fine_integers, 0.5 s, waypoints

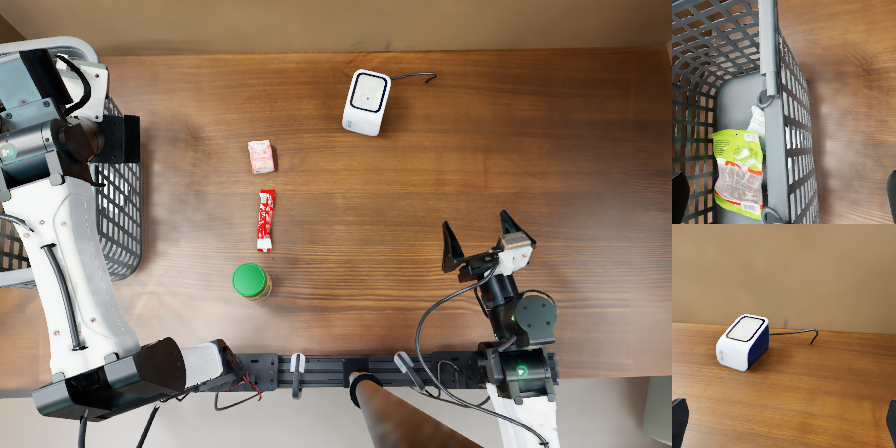R 245 -212 192, 98 18 -4, 18 -98 -3, 104. L 356 402 328, 55 34 -76, 7 -93 -37, 98. Camera 26 33 893, 30 0 -95, -1 -100 0
24451,-21227,19216,-21561,-1694,-20711,10380,35611,40237,32791,-26410,612,-8115,9758

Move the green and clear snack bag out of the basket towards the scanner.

24448,-21225,19243,-21541,-1696,-20731,10380,32983,50584,35400,-24802,-856,-6710,9768
